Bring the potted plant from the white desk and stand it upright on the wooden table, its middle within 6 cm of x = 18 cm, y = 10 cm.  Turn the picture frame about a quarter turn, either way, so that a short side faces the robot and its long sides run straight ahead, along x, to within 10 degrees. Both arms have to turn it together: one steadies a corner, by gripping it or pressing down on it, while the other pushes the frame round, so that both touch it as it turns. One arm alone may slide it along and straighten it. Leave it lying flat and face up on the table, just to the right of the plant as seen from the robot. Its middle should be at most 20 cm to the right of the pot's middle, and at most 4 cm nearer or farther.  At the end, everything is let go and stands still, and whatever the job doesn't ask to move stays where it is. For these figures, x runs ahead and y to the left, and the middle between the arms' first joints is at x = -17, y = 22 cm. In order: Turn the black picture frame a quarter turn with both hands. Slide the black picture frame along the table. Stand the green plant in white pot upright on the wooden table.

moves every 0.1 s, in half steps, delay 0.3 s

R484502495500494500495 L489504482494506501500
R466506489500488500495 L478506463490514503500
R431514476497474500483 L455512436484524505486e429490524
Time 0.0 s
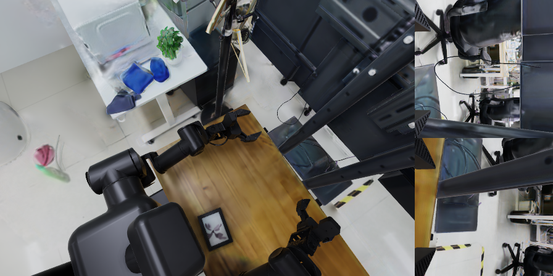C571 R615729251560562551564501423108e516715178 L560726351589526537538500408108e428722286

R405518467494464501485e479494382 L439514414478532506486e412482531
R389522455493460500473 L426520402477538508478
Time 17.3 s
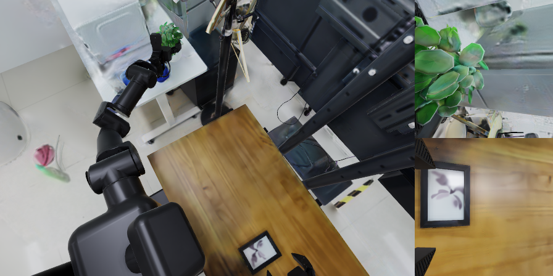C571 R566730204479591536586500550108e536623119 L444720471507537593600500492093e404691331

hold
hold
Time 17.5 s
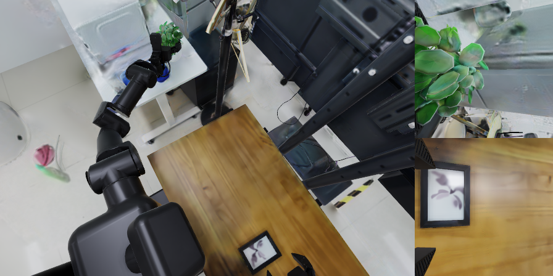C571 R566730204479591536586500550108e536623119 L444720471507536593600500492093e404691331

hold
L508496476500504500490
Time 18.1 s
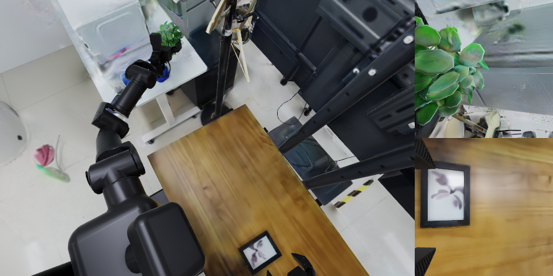C571 R566730204479591536586500550108e536623119 L446718468509536593600500490093e401692329

L551482376500522503490
L556486375500524503490
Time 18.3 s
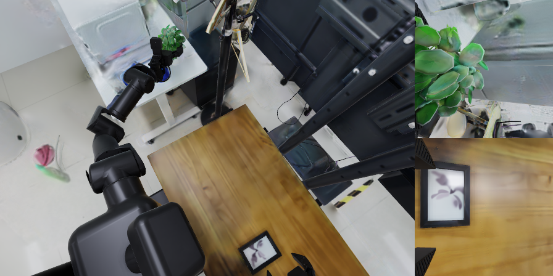C571 R566730204479591536586500550108e536623119 L450717459514536592599499485093e396694324

L563492375500528500490e465514434
L568498379500530500490e473514440
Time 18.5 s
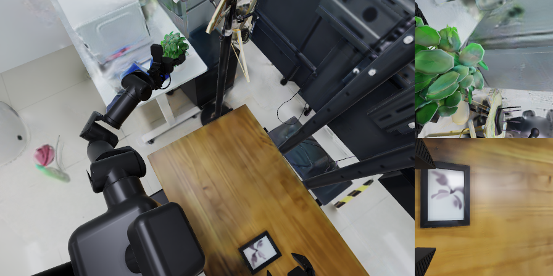C571 R566730204479591536586500550108e536623119 L455715446521536591597499478093e390696317

L571500381500530500490
L576500382499530502490
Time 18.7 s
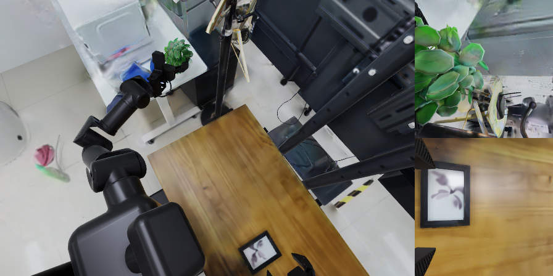C571 R566730204479591536586500550108e536623119 L461713434529536589595500469093e386697311

L577508383499532502490
L580508380499532502490
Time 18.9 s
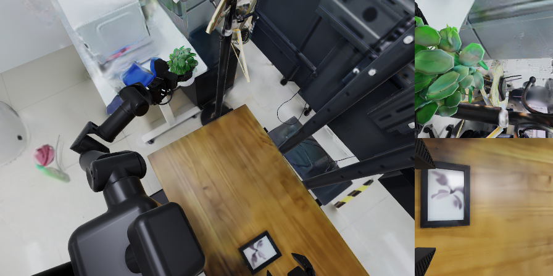C571 R566730204479591536586500550108e536623119 L468713422538535585591499459093e383698305

L577510380499530502490
L578508379500532500490e491502476
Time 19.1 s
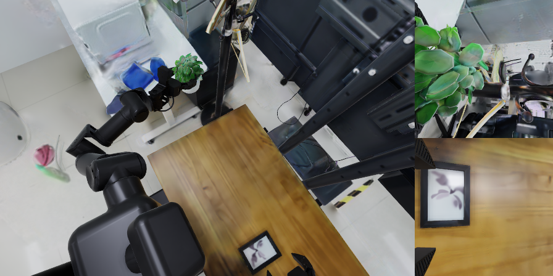C571 R566730204479591536586500550108e536623119 L476712410547535581586500449093e380698302

L575510379499532502490e494504478
L572512377497530500490
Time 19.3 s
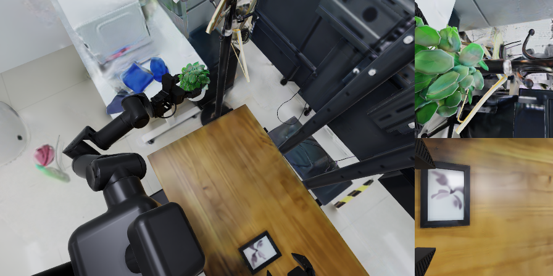C571 R566730204479591536586500550108e536623119 L484712399556535575580500440093e378697299

L571510376498530499490
L566512372497532500490
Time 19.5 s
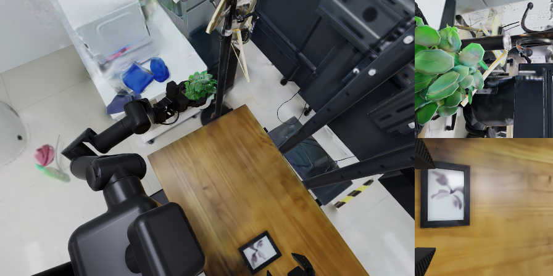C571 R566730204479591536586500550108e536623119 L492713387564535568573501432093e378697297

L564512371499532502490
L561510368499532502490
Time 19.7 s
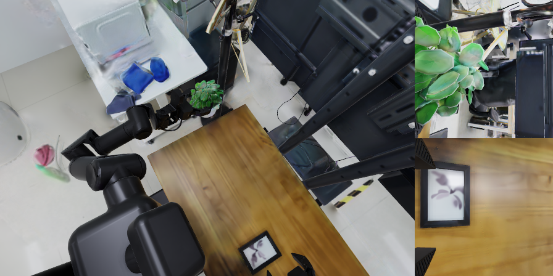C571 R566730204479591536586500550108e536623119 L500713375571535561565501424093e377697296

L559514364497530500490
L553514365497530500490e508508503
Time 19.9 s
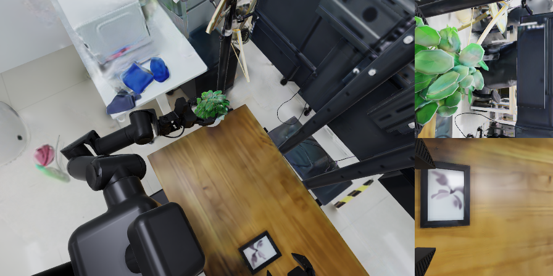C571 R566730204479591536586500550108e536623119 L506714363577535553557501418093e376696296

L552514364497530500490e512510507
L550510363498528499490
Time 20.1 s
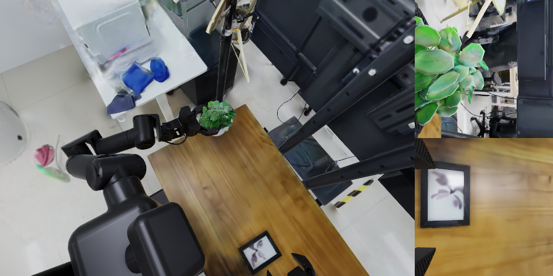C571 R566730204479591536586500550108e536623119 L513714350582535545547501412093e376695297

L547512363497528500490
L544512361497530500490
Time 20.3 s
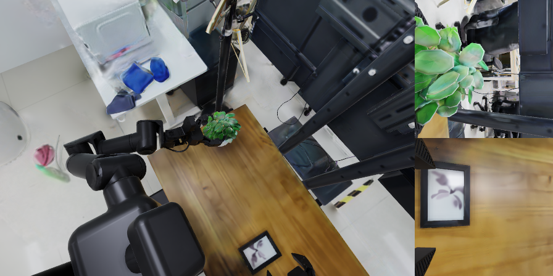C571 R566730204479591536586500550108e536623119 L518716337586536536538501407093e377696298

L541510361498530499490
L538512359497528500490
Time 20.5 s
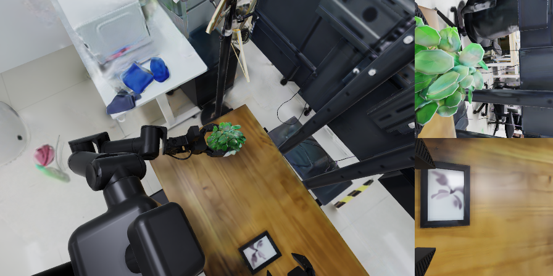C571 R566730204479591536586500550108e536623119 L523717323589536527529501404093e379697300

L538514359497528500490
L539510357498528499490
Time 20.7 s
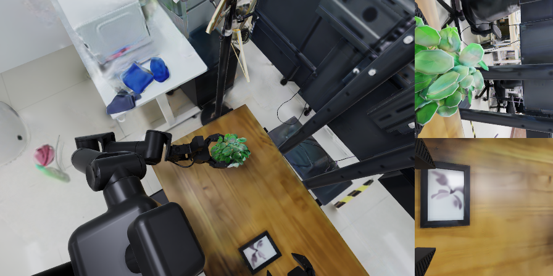C571 R566730204479591536586500550108e536623119 L527718310592536518519501402093e382698302

L538512359497528500490
L538512359497530500490
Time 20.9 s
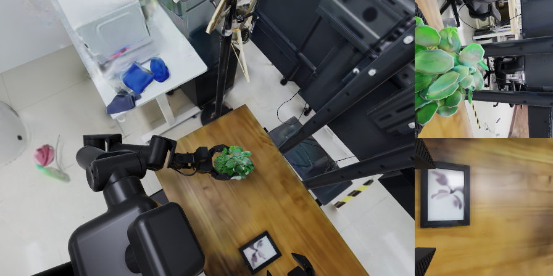C571 R566730204479591536586500550108e536623119 L531719296593536509509501400093e386701304

L537510360498530499490
L537512360497528500490
